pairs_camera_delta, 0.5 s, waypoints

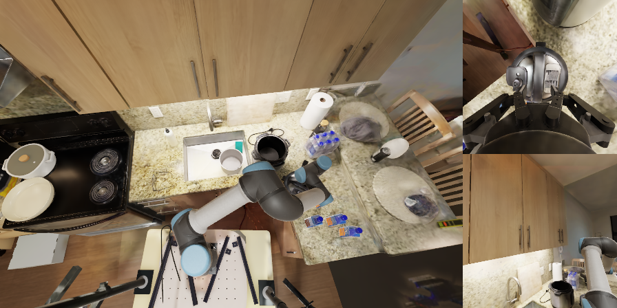R 492 174 1251, 0 45 89, 47 -79 40, 55. Camera 1347, 0 -45 -89

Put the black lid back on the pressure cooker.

position x=-3 y=+23 z=+44 rotation rx=+0.0 ry=-0.2 rz=-0.5 grip=+1
